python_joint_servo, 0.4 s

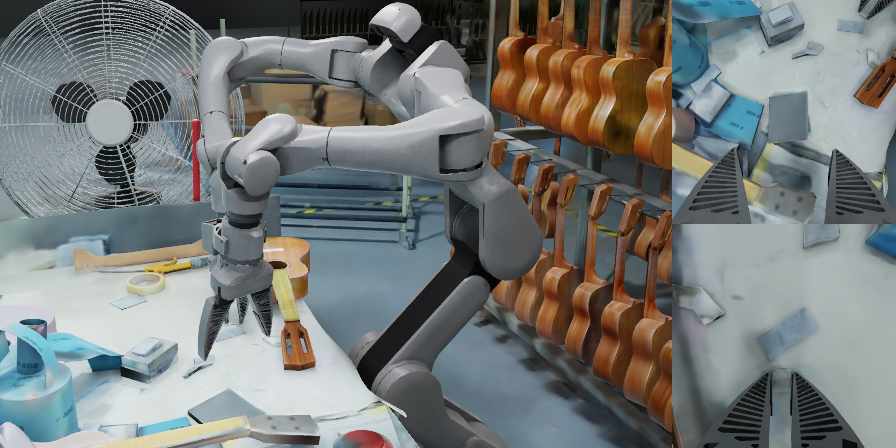R joints 48 -33 -127 -113 99 -56 -14, 369 -122 15, 0 0 -100, 95 -32 0, 26. L joints -37 80 90 -120 -21 58 -69, 464 311 188, 6 -16 -98, -94 -34 0, 118. Base. Camera 732 1522 853, -33 -88 -34, -94 35 0
right.servo_j([0.831, -0.573, -2.225, -1.974, 1.728, -0.977, -0.244])
right.gripper.move(0.026)
left.servo_j([-0.646, 1.400, 1.575, -2.096, -0.368, 1.004, -1.202])
left.gripper.move(0.118)
base.move(0.000, 0.000, 0.000)

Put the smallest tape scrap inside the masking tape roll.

right.servo_j([0.851, -0.587, -2.225, -1.988, 1.729, -0.983, -0.230])
right.gripper.move(0.024)
